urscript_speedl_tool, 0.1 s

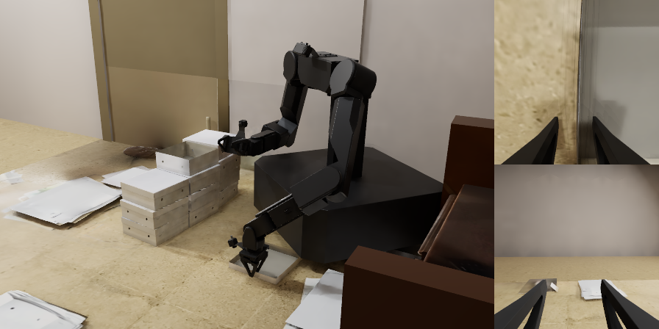R -79 557 1760, -49 -38 -78, -84 -1 54, 58. L 24 947 1488, -1 100 0, 54 1 84, 35. Camera 972, 0 34 94, 100 0 0

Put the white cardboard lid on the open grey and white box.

speedl(in_tool([0.000, 0.000, 0.000, 0.00, 0.00, 0.00]), a=5) # right
rq_move(107) # right
speedl(in_tool([-0.001, 0.000, -0.003, 0.00, 0.00, 0.00]), a=5) # left
rq_move(164) # left
